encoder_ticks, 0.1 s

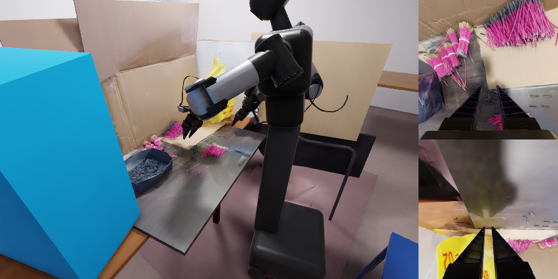R joints 26 -16 30 -136 18 70 123, 238 -181 33, 45 -5 -89, 12 99 0, 17. L joints -58 45 -71 -108 33 76 29, 408 107 62, 46 -3 -89, -34 -93 -15, 36. Camera -85 1032 645, 32 -81 -50, -93 -37 0
2344,1868,2391,500,2256,2844,3451,17,1385,2554,1239,823,2425,2911,2374,36

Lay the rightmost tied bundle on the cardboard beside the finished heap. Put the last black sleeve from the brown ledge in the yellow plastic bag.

2348,1871,2334,511,2257,2855,3533,22,1396,2589,1208,845,2323,2807,2425,47
